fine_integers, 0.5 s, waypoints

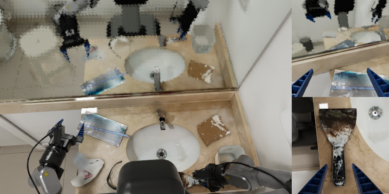R 170 -309 56, 3 29 -96, 100 -6 1, 49. L 443 311 216, 93 -26 -26, -27 -96 -1, 101. Camera 17 -22 1259, 46 -2 -89, -6 -100 -1
16995,-30891,5648,-21328,-20015,-3328,4897,44261,31126,21617,23468,-3423,18106,10100

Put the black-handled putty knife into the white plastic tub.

16604,-30439,1478,-21573,-19688,-3277,836,44261,31126,21617,23468,-3423,18106,10100
